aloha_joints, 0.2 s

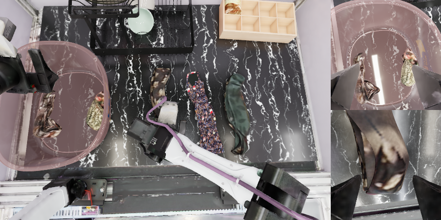R joints 62 111 75 -50 16 68, 179 -1 31, 28 -8 -96, -12 -99 5, 87. L joints 9 77 80 -50 9 10, 342 341 254, 70 -6 -72, -8 -100 0, 87. Camera 155 8 718, 19 -2 -98, 0 -100 2
[0.155, 1.349, 1.395, -0.864, 0.166, 0.174, 1.00, 1.074, 1.943, 1.317, -0.877, 0.287, 1.179, 0.99]

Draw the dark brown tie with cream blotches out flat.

[0.155, 1.349, 1.395, -0.864, 0.166, 0.174, 1.00, 1.074, 1.962, 1.266, -0.776, 0.282, 1.179, 1.00]
